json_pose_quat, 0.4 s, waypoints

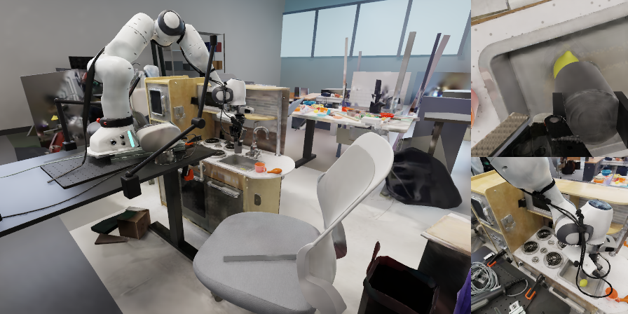R 529 -245 134, -3 -1 -100, 24 97 -2, 37. Camera -438 -1121 557, 69 63 -36, 68 -73 0
{"arm": {"position": [0.529, -0.245, 0.134], "rotation": [0.015, -0.120, -0.993, 0.008], "gripper": 0.037}}

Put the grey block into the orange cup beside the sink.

{"arm": {"position": [0.542, -0.389, 0.121], "rotation": [0.001, -0.102, -0.995, 0.000], "gripper": 0.000}}
